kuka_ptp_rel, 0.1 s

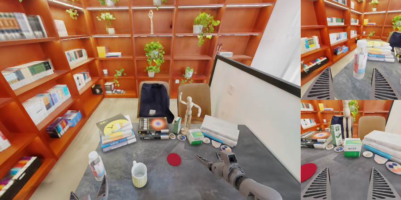R joints -84 -23 9 -118 22 -25 4, 506 -303 64, 86 12 -50, 14 -99 0, 119. L joints 114 0 16 -130 2 -7 40, 312 292 137, 81 47 -34, 50 -86 0, 119. Base. Camera 50 25 716, 86 1 -50, 0 -100 -1

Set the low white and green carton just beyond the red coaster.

SET_base({forward 4.9, left -0.4, turn_left 0.00})
